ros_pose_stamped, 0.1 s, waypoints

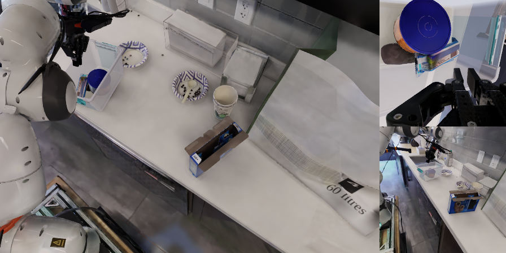R 433 435 167, -45 -17 -88, -81 -34 48, 15. Camera 201 -308 949, 35 29 -89, 66 -75 1
pose: {position: {x: 0.4335, y: 0.4354, z: 0.1670}, orientation: {x: 0.806, y: -0.538, z: -0.142, w: 0.203}}
gripper: {position: 0.0149}

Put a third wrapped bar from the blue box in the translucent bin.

pose: {position: {x: 0.4535, y: 0.3659, z: 0.1988}, orientation: {x: 0.755, y: -0.616, z: -0.142, w: 0.177}}
gripper: {position: 0.0159}
